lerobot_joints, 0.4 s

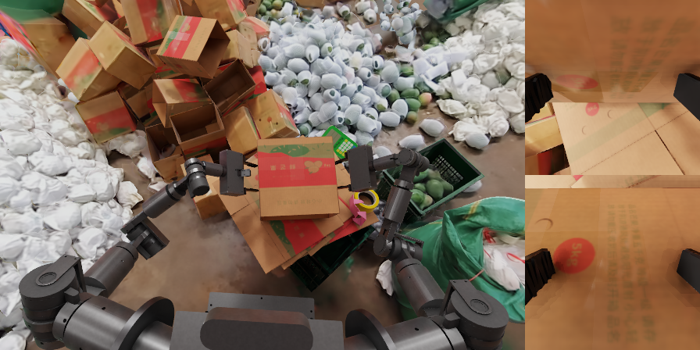R joints 144 -76 -68 -70 27 117 85, 604 -276 928, 14 64 -76, -96 -10 -27, 96. L joints 36 80 -44 -82 -46 74 27, 573 53 927, 26 -68 -69, -96 -10 -26, 96. Camera -32 -8 2031, 49 2 -87, 6 -100 1
{"right_j1.pos": 143.5, "right_j2.pos": -75.6, "right_j3.pos": -68.5, "right_j4.pos": -69.8, "right_j5.pos": 27.5, "right_j6.pos": 116.5, "right_j7.pos": 84.6, "right_grip.pos": 100, "left_j1.pos": 36.5, "left_j2.pos": 79.6, "left_j3.pos": -44.3, "left_j4.pos": -82.1, "left_j5.pos": -46.4, "left_j6.pos": 73.8, "left_j7.pos": 26.8, "left_grip.pos": 100}

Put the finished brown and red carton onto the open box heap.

{"right_j1.pos": 144.3, "right_j2.pos": -75.3, "right_j3.pos": -68.2, "right_j4.pos": -65.2, "right_j5.pos": 25.7, "right_j6.pos": 116.7, "right_j7.pos": 86.9, "right_grip.pos": 100, "left_j1.pos": 34.6, "left_j2.pos": 80.6, "left_j3.pos": -45.7, "left_j4.pos": -74.1, "left_j5.pos": -53.3, "left_j6.pos": 73.1, "left_j7.pos": 31.5, "left_grip.pos": 100}
